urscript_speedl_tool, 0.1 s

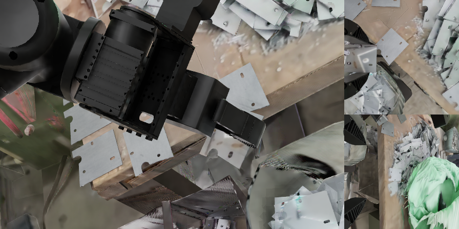R -50 585 298, -22 58 78, 96 0 27, 94. L -263 669 332, 6 99 12, 87 1 -49, 57. Camera 702, -41 80 44, 89 45 0

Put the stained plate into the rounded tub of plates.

speedl(in_tool([0.000, 0.000, 0.000, 0.00, 0.00, 0.00]), a=5) # right
rq_move(0) # right
speedl(in_tool([-0.035, 0.129, -0.007, 0.00, 0.00, 0.00]), a=5) # left
rq_move(130) # left
